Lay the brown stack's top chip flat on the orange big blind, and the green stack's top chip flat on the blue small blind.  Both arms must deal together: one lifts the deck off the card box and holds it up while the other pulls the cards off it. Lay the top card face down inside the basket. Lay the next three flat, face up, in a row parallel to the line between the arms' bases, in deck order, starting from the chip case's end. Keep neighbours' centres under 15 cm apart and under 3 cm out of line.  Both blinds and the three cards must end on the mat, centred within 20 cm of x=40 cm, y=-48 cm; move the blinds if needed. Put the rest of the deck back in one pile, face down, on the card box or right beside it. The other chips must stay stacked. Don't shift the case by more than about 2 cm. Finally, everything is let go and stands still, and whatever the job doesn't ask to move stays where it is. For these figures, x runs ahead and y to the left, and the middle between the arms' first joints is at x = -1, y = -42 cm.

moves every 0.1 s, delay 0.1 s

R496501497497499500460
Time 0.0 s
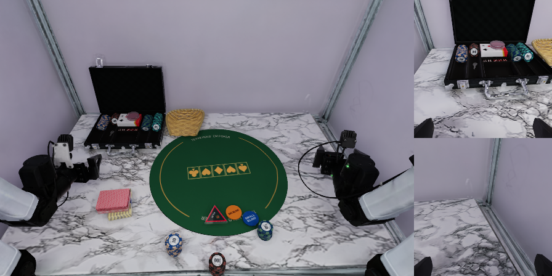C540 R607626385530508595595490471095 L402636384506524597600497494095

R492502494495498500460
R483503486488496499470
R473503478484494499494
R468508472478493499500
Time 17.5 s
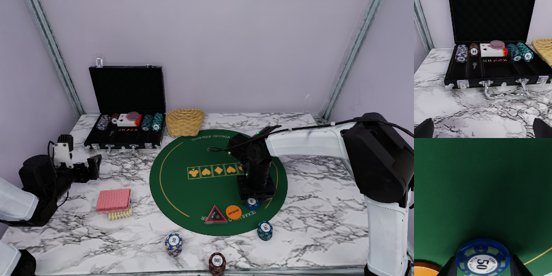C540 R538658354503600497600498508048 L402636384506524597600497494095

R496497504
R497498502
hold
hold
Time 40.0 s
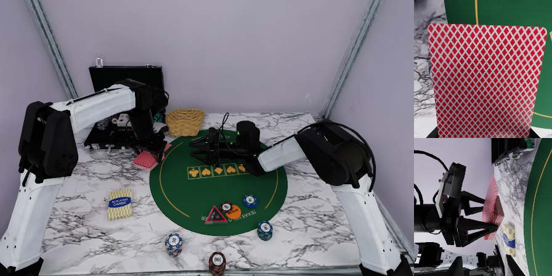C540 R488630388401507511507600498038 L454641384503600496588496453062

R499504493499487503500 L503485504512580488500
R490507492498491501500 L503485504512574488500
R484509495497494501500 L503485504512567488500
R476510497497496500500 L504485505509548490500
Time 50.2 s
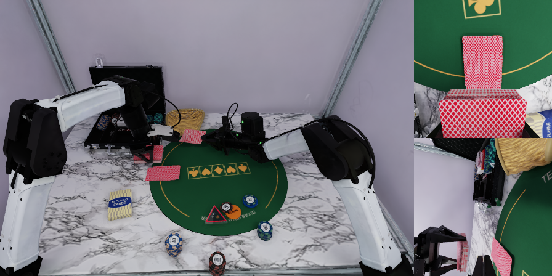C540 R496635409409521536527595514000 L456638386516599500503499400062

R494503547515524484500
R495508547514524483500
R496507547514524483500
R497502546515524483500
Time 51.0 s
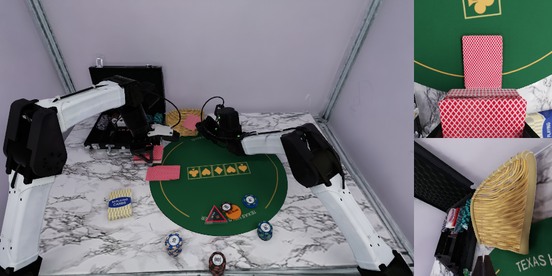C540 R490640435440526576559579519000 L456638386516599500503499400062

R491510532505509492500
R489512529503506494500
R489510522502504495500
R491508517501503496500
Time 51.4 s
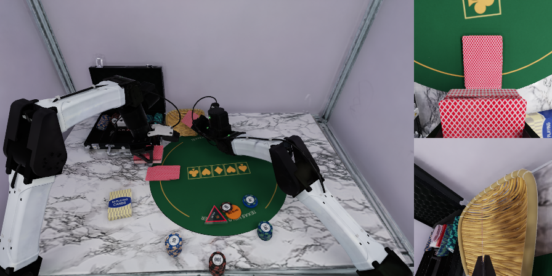C540 R487646445446525580562576518000 L456638386516599500503499400062

R495502509500502496500
R498495504500502496500
R500494500499502496536
R500489500501501497536
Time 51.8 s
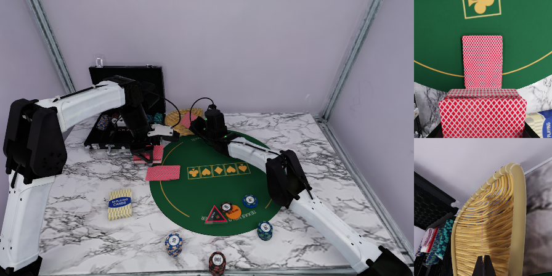C540 R485649447447527580563575517004 L456638386516599500503499400062

R500488500502501497527
R500490500502501498500
R500490500
R499489500
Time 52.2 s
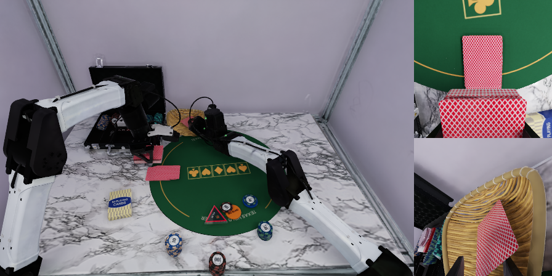C540 R486649447448528580565574516035 L456638386516599500503499400062

R498488500
R498487500510497488500
R499488500518493477500
R504493495510492475500
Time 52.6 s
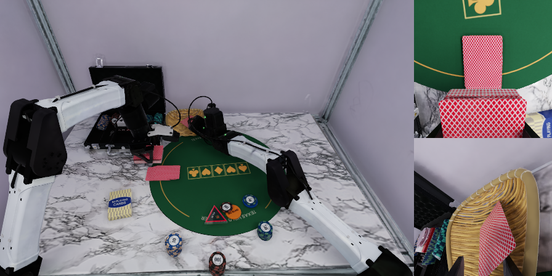C540 R486647447449528581571567521035 L456638386516599500503499400062

R508496489499494477500
R515487480488498488500
R519481475483502496500
R516482478485503501500
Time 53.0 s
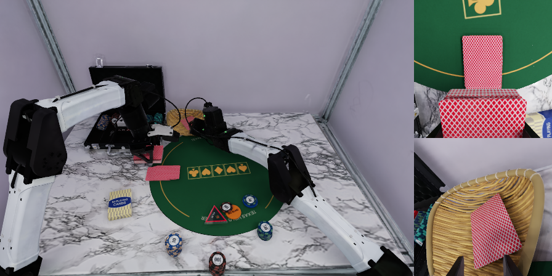C540 R489651442452543576582553521035 L456638386516599500503499400062

R513476482492504508500
R510479486496504511500
R511489485497504511500
R507480490500504513500
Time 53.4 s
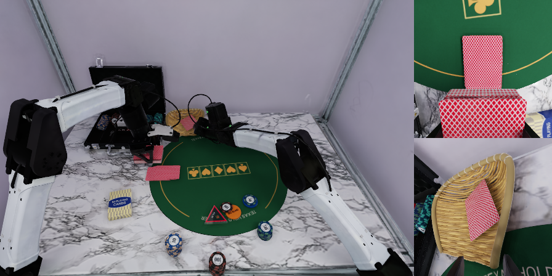C540 R493649437454549574582555514035 L456638386516599500503499400062

R504471494503503514500
R503465496504503513500
R502463497505503513500
R502465496505502512500
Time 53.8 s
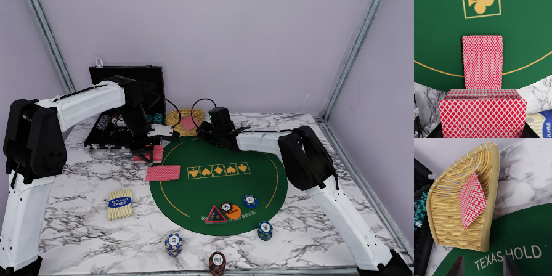C540 R495650434454549574580560510035 L456638386516599500503499400062

R503469495504502512500
R502474496503502510500
R501475498503502509500
R500476500503501508500
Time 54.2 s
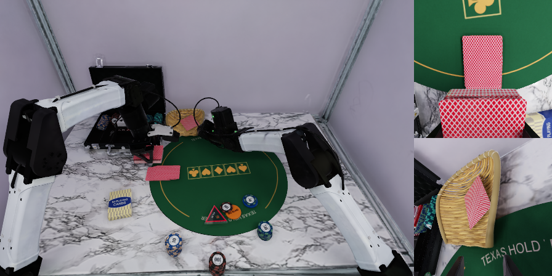C540 R496646432453545576577563510035 L456638386516599500503499400062

R500478500503501507500
R500479500502501506500
R500479499502501506500
R500481500502500505500
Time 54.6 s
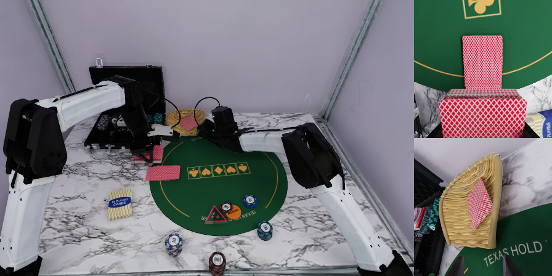C540 R496645432452544576575565510035 L456638386516599500503499400062

R499485500502500504500
R499493501
R500503500
R500508499
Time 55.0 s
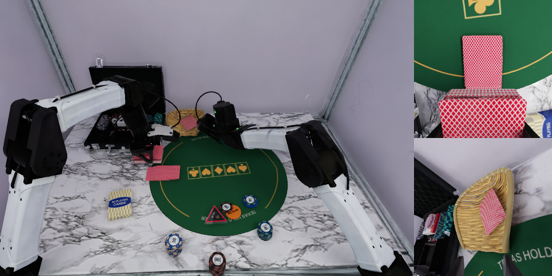C540 R496639433451539578572568511035 L456638386516599500503499400062

R500509499
R500508499
R501507499
R501508499
R501507500
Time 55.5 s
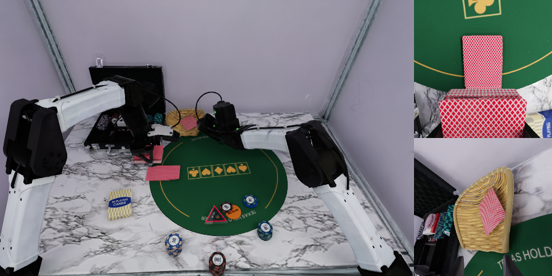C540 R496639432451539578572568511035 L456638386516599500503499400062

R501506500
R501505500
R501505500
R501505500
R501505500
R501505500
R500505500
R500505500
R500505500
R500504500
R500504500 L497502496
R500503500 L494503491
R500503500 L487507479500499500500
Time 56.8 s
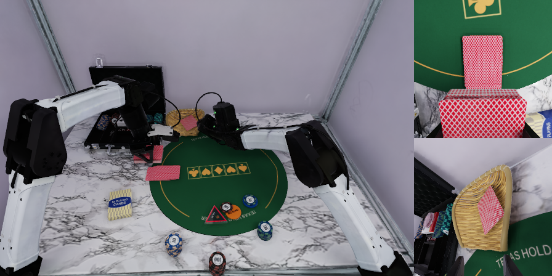C540 R496640432451540578573568511035 L455638386516599499503499400062

R500503500 L481508469500498500500
R500502500 L477505464502497499500
R500503501 L477503466504496498500
R500503501 L484502478504497498500
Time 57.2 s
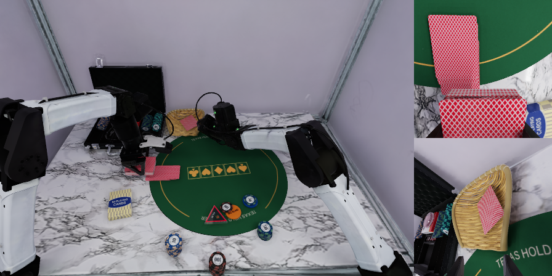C540 R496640432451540578573568511035 L448641374515599497504496400062

R500502500 L485506478503496498500
L484510476503496498500
R500497500 L485512476501496499500
R499496500 L482510472501496499500
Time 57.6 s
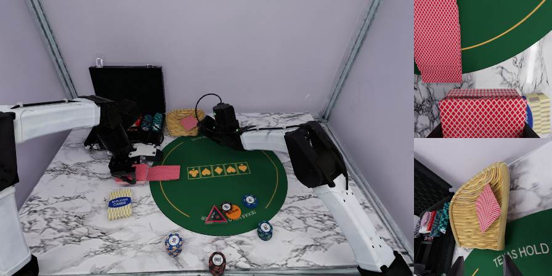C540 R496641432451541577573568510035 L444643367516599499506498400062

R499497500 L484508475502496499500
R500497501 L484511475501497499500
R500497501 L485511476500497500500
R500497501 L488511481
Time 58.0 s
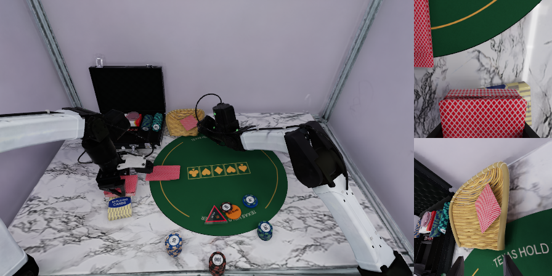C540 R496641432451541577573568510035 L438645358516599500509499400062

R499497500 L488513482
R500497500 L490512484500497500500
R500497500 L492513488
R500497501 L495513492
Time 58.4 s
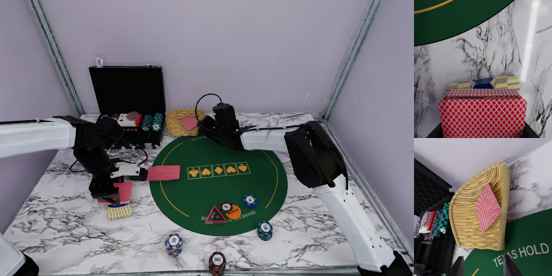C540 R496641432451541577573568510035 L435647353516599501510499400062

R500497500 L496514494
R500497500 L496514494
R499497500 L496513495
R500497500 L496513495
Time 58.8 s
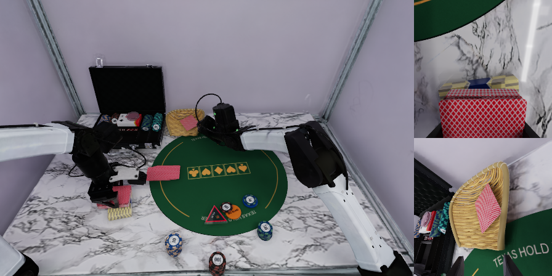C540 R496641432451541577573568510035 L435650352517599501510499401062

R500497501 L497513496
R500497501 L497511496
R499497500 L497510496
R499497500 L497508496
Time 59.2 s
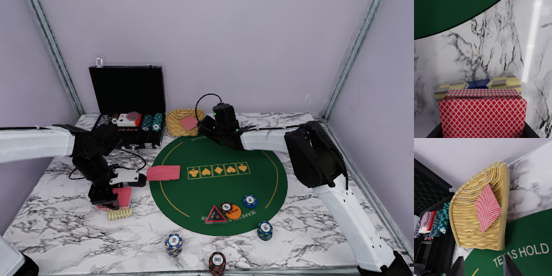C540 R496641432451541577573568510035 L434651352517599502510500401062

R500497501 L497508495
R500497501 L497507495
R500497500 L497508494
R499497500 L497506495
